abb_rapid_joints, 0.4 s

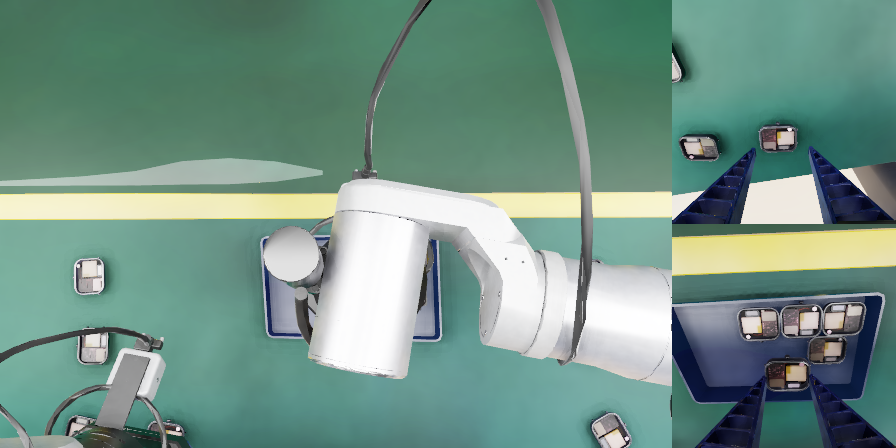R joints -67 -27 69 -95 -64 88 -10, 290 -20 53, 0 0 -100, 0 -100 0, 44. L joints -38 72 -76 -145 43 79 11, 127 213 47, 0 0 -100, -17 -99 0, 55. Camera 300 5 709, 11 1 -99, 0 -100 -1
T_ROB_R: MoveAbsJ [-67.0,-26.8,68.7,-94.8,-63.7,88.1,-10.1], vmax, fine, tool0;
T_ROB_R: g_MoveTo 43.9;
T_ROB_L: MoveAbsJ [-38.3,71.7,-76.0,-145.1,42.5,78.6,11.5], vmax, fine, tool0;
T_ROB_L: g_MoveTo 54.6;

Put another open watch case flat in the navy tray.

T_ROB_R: MoveAbsJ [-69.0,-26.0,69.8,-92.8,-65.1,87.0,-10.8], vmax, fine, tool0;
T_ROB_R: g_MoveTo 31.5;
T_ROB_L: MoveAbsJ [-37.1,73.3,-76.6,-146.0,41.1,77.6,11.7], vmax, fine, tool0;
T_ROB_L: g_MoveTo 55.0;
